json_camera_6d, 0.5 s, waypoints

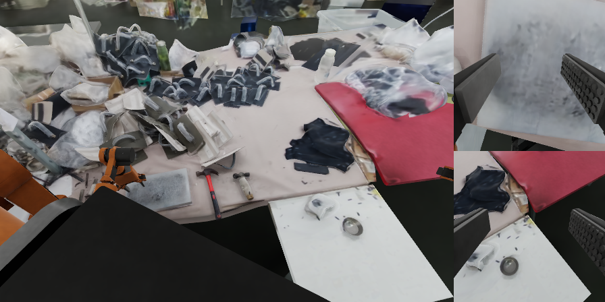R 628 68 590, 32 -8 94, 91 31 -28, 72. L -423 168 1003, -5 47 88, 91 -33 23, 59. Base. Head 27 50. Camera 942, -1 -64 -77
{"right": {"position": [0.628, 0.068, 0.590], "rotation": [0.269, -0.948, -0.169, 0.908, 0.308, -0.285], "gripper": 0.072}, "left": {"position": [-0.423, 0.168, 1.003], "rotation": [-0.404, -0.816, 0.415, 0.913, -0.333, 0.234], "gripper": 0.059}, "base": [0.000, 0.000, 0.000], "head": [0.469, 0.878]}

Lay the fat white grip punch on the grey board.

{"right": {"position": [0.627, 0.067, 0.591], "rotation": [0.268, -0.948, -0.169, 0.908, 0.308, -0.284], "gripper": 0.072}, "left": {"position": [-0.520, 0.211, 0.978], "rotation": [-0.410, -0.848, 0.336, 0.904, -0.330, 0.272], "gripper": 0.061}, "base": [0.000, 0.000, 0.005], "head": [0.468, 0.878]}
